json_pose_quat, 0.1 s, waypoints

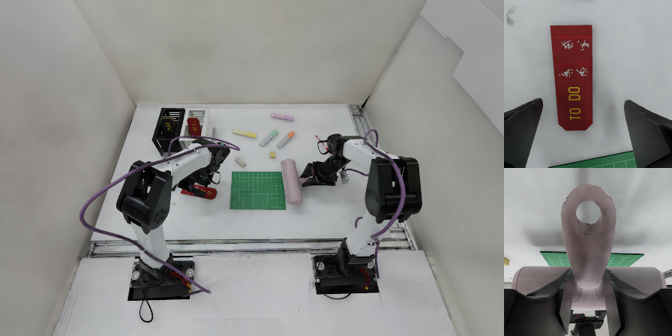R 307 -213 56, -2 34 -94, -100 -3 1, 29. L 315 198 56, 17 53 -83, 96 -27 2, 88. Camera -110 19 852, 52 -3 -85, -4 -100 0
{"right": {"position": [0.307, -0.213, 0.056], "rotation": [0.119, -0.705, 0.687, 0.127], "gripper": 0.029}, "left": {"position": [0.315, 0.198, 0.056], "rotation": [0.167, -0.763, -0.579, -0.236], "gripper": 0.088}}

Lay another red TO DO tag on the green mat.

{"right": {"position": [0.308, -0.212, 0.057], "rotation": [0.121, -0.703, 0.690, 0.126], "gripper": 0.000}, "left": {"position": [0.307, 0.209, 0.059], "rotation": [0.193, -0.759, -0.576, -0.234]}}
